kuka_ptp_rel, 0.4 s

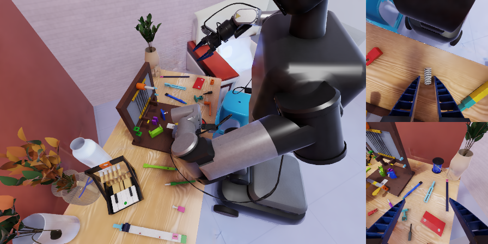R joints 40 -61 -33 -118 76 -40 46, 334 -404 257, 73 33 -59, 40 -91 -2, 102. L joints -62 35 -84 -94 -106 -66 -1, 232 49 20, -24 -9 -97, -33 94 0, 32. Camera 220 458 796, 13 -55 -83, -97 -22 -1

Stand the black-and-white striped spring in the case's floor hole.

L: PTP_REL {A1 0.40, A2 -0.43, A3 -0.17, A4 0.97, A5 0.18, A6 0.26, A7 0.50}
L: GRIP(0.0)
